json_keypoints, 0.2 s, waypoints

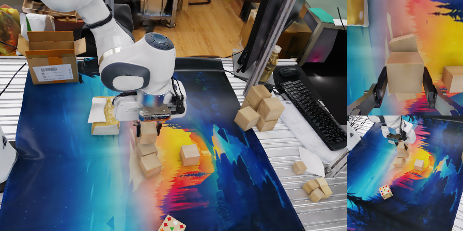R 442 34 90, 0 1 -100, 100 5 0, 49. Camera 324 -537 778, 22 66 -72, 98 -17 14
{"arm": {"points": [441.9, 33.3, 210.2, 407.4, 32.3, 90.3, 475.9, 36.0, 90.2]}}

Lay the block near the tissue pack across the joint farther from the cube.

{"arm": {"points": [441.0, 33.3, 212.1, 427.3, 33.2, 92.2, 454.0, 34.7, 92.1]}}
